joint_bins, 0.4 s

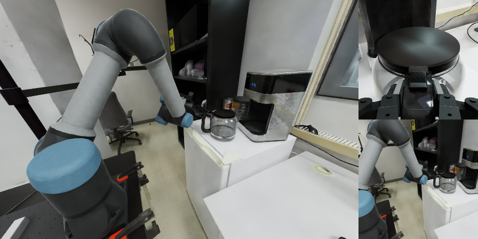R joints -152 -50 115 -203 -146 37, 568 220 146, 75 -54 -38, -58 -81 0, 28. Camera 162 -291 416, 35 84 -42, 91 -41 -7

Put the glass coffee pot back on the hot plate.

128 124 128 131 127 127 1
